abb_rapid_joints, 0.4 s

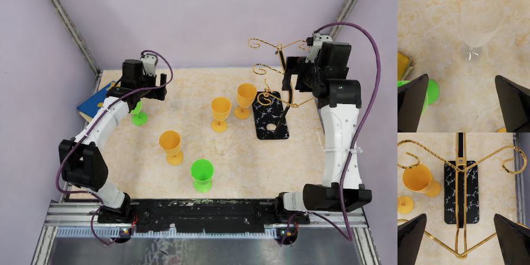R joints -3 79 101 -55 -2 -2, 363 -322 357, 83 0 -55, 0 -100 0, 86. L joints -13 93 81 -22 2 3, 455 191 212, 79 -23 -57, -29 -96 -1, 86. Camera -162 -15 954, 48 3 -87, 1 -100 -3
T_ROB_R: MoveAbsJ [-3.4,79.3,101.5,-55.3,-2.4,-2.4], vmax, fine, tool0;
T_ROB_R: g_MoveTo 85.6;
T_ROB_L: MoveAbsJ [-13.4,93.0,80.5,-21.9,2.2,2.6], vmax, fine, tool0;
T_ROB_L: g_MoveTo 86.1;

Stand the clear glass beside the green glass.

T_ROB_R: MoveAbsJ [-3.5,79.2,101.5,-55.5,-2.4,-2.4], vmax, fine, tool0;
T_ROB_R: g_MoveTo 86.8;
T_ROB_L: MoveAbsJ [-16.3,94.7,80.7,-17.4,0.2,1.1], vmax, fine, tool0;
T_ROB_L: g_MoveTo 86.8;
